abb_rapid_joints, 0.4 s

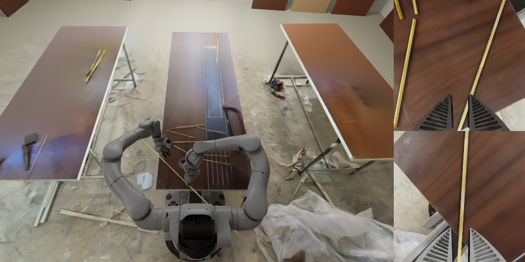R joints 14 -19 -113 -107 155 -47 -51, 317 41 58, -6 7 -100, 75 -66 -9, 26. L joints -14 47 120 -83 -24 4 -68, 513 208 65, -12 -18 -98, -92 40 4, 27. Camera -179 18 1380, 57 -1 -82, 0 -100 2
T_ROB_R: MoveAbsJ [14.0,-19.3,-113.3,-107.3,155.0,-46.6,-50.7], vmax, fine, tool0;
T_ROB_R: g_MoveTo 26.1;
T_ROB_L: MoveAbsJ [-14.4,47.2,119.9,-83.3,-23.8,3.9,-68.3], vmax, fine, tool0;
T_ROB_L: g_MoveTo 26.5;

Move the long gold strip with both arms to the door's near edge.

T_ROB_R: MoveAbsJ [16.4,-23.4,-119.0,-123.1,146.6,-27.6,-51.4], vmax, fine, tool0;
T_ROB_L: MoveAbsJ [-14.9,47.2,123.8,-81.9,-19.0,-8.2,-66.8], vmax, fine, tool0;
